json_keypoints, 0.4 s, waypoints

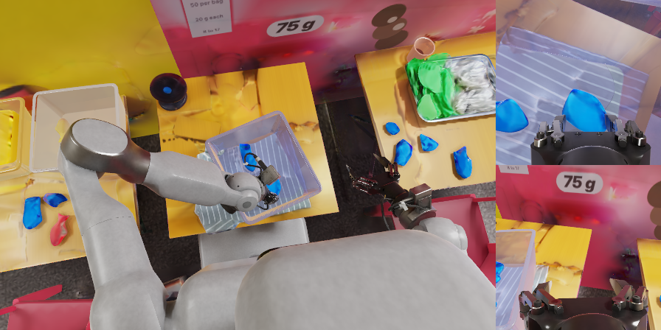R 295 -331 262, 78 19 -59, 25 -97 1, 88. L 278 -76 83, 12 -34 -93, -88 -46 6, 55. Camera 127 26 1129, 23 -3 -97, -15 -99 0
{"right": {"points": [200.6, -354.5, 332.5, 281.5, -279.0, 261.4, 307.9, -383.5, 262.3]}, "left": {"points": [263.7, -34.3, 194.8, 244.6, -92.9, 85.3, 311.0, -58.2, 80.8]}}

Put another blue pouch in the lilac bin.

{"left": {"points": [262.6, -34.4, 176.7, 249.9, -89.4, 66.7, 302.1, -62.0, 62.9]}}
